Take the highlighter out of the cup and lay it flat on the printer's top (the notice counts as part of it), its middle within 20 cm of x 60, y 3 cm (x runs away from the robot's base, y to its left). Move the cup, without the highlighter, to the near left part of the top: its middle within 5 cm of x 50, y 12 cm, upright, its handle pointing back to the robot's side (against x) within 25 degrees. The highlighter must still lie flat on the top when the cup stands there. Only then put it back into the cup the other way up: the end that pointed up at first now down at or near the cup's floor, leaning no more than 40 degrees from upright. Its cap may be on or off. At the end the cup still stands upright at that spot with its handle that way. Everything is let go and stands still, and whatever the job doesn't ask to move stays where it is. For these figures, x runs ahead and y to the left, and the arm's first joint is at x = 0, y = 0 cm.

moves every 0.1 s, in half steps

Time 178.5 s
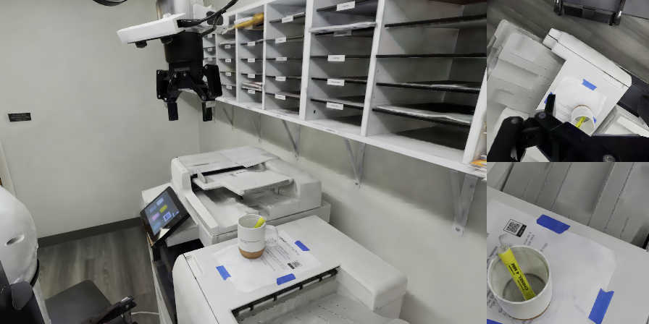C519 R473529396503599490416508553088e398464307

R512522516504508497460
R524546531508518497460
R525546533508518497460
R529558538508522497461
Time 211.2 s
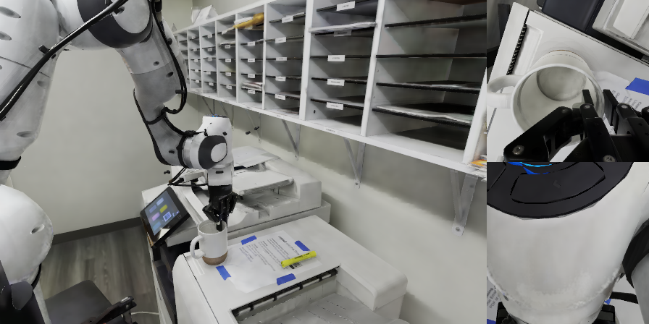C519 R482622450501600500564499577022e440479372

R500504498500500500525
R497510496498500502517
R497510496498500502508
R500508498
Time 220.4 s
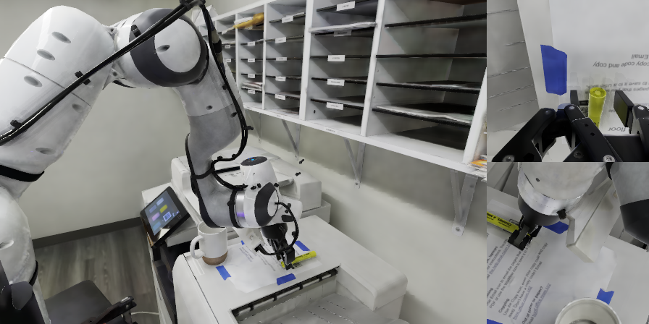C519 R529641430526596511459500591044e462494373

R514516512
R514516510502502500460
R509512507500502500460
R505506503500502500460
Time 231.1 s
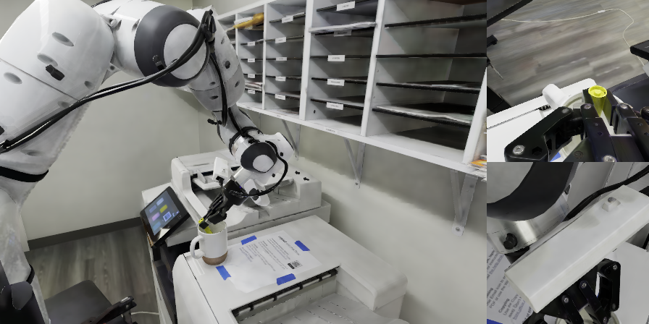C519 R467614442430571497495499600017e463490367

R500498498500500500517
R500496498500500500517
R500496498500500500517
R500494498500500500510
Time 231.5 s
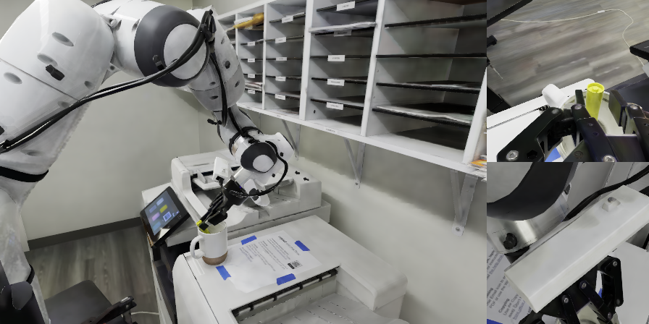C519 R467614442430571497495499600034e463490367

R500492498
R500490498
R506456497
R510424497
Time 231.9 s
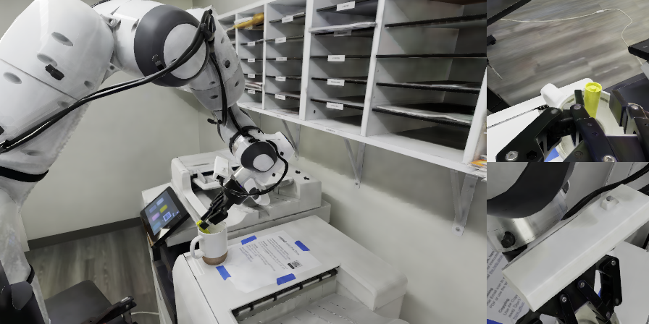C519 R468613443430571497495499600034e462489366

R516380496
R521348491
R516378488
R508420483494502501500
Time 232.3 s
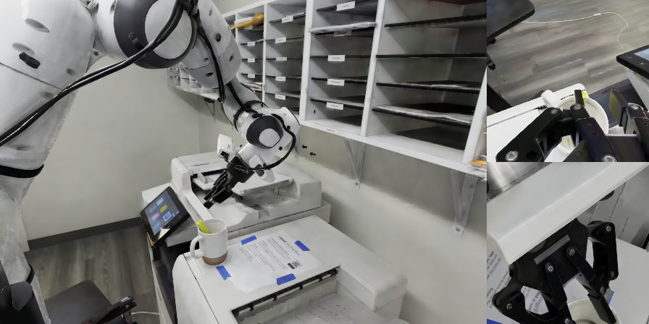C519 R471596444431572498494496600034e459484363

R498464482492502503500
R492490483490502503500
R490496483491502505500
R490496485490502503500
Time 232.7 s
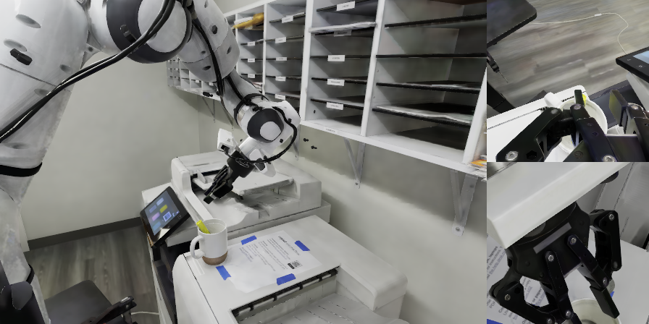C519 R471593443430572498494497600034e458482362

R494498487492502503500
R497498490
R499500494
R501500496
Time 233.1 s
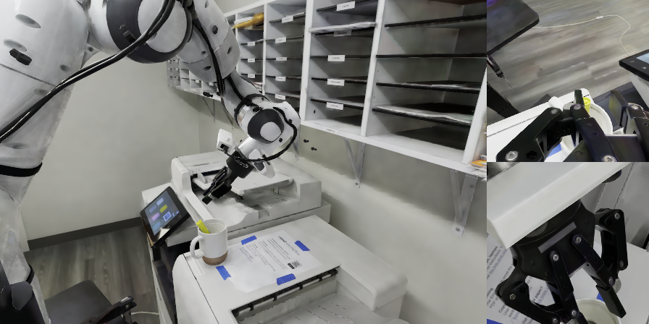C519 R471593442429571497495500600034e458482362

hold
hold
hold
hold
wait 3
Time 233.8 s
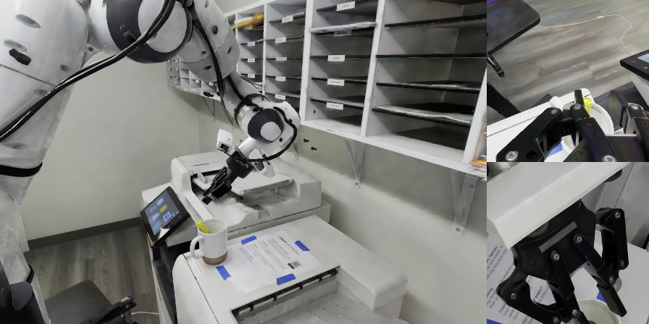C519 R471593442429571496494500600034e458482362

hold
hold
hold
hold
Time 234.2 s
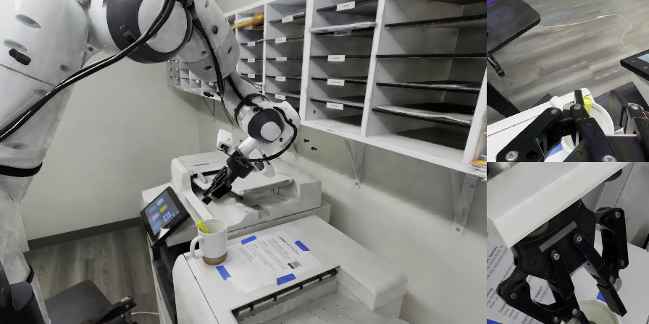C519 R471593442429571496494500600034e458482362

hold
hold
hold
hold
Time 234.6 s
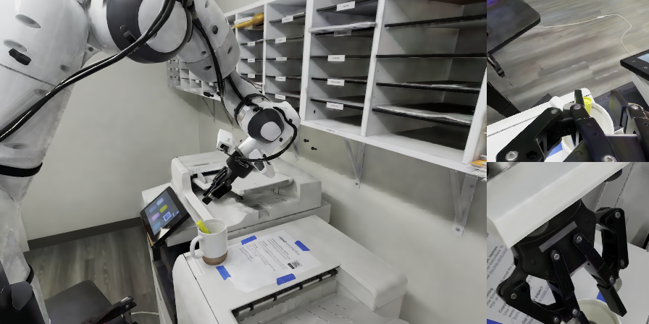C519 R471593442429571496494500600034e458482362

done
